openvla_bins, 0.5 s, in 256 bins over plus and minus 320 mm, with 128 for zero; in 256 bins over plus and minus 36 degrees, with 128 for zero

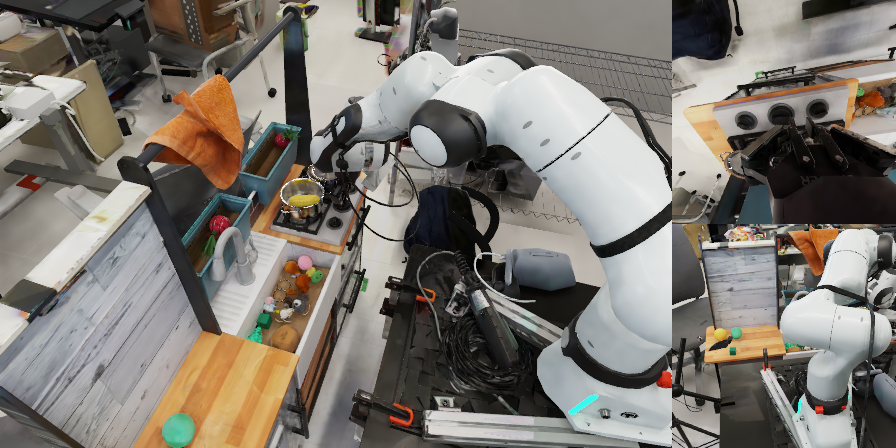R 14 -65 1261, -14 65 75, -45 63 -63, 26. Camera 926, 0 -69 -72

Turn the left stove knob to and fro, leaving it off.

125 135 121 118 169 185 75
